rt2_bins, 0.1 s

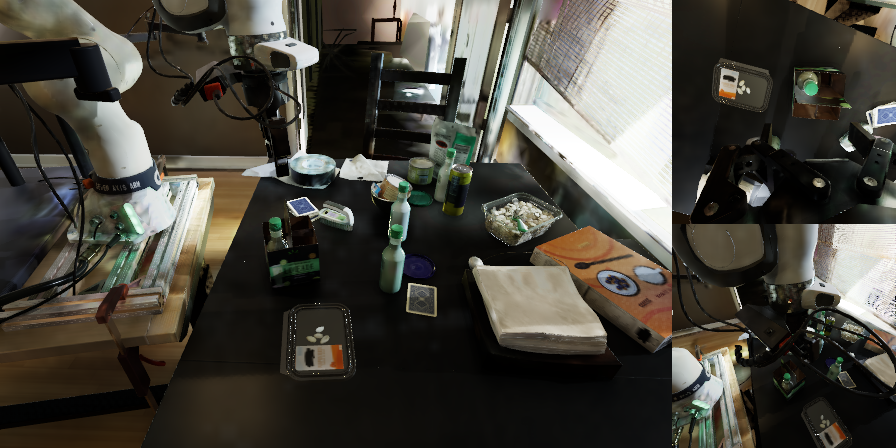R 326 -160 296, 6 -4 -100, -17 98 -5, 88. Camera 337 -767 590, 13 81 -58, 99 -15 1

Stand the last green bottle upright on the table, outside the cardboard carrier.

0 125 130 122 129 128 127 1
